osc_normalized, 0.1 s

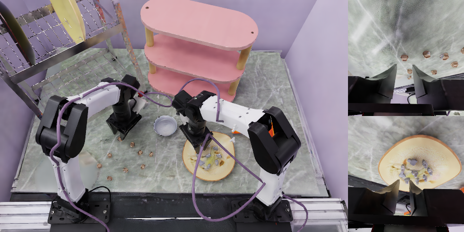R 214 -104 64, 0 -1 -100, 50 -86 1, 24. L 287 196 42, -1 1 -100, -63 -78 0, 39. Camera -174 7 947, 51 -2 -86, -1 -100 1

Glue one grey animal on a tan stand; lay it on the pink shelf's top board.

[0.000, 0.000, 0.000, 0.000, 0.000, 0.000, 0.46, 0.003, -0.001, -0.021, 0.006, -0.006, -0.021, 0.13]
